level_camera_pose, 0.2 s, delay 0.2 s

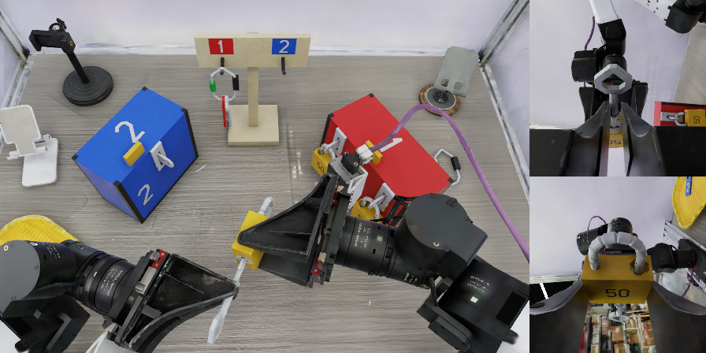R -2 433 149, -95 9 31, 9 100 -4, 54. L -37 436 93, 92 -9 -38, 9 100 -3, 10. Camera 720, 2 88 48, 100 -2 0
R500608287405509531509600496054 L491609273592491462509600497010

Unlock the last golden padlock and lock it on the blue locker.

R498609284404510526509600496013 L491609274593491463508600496000
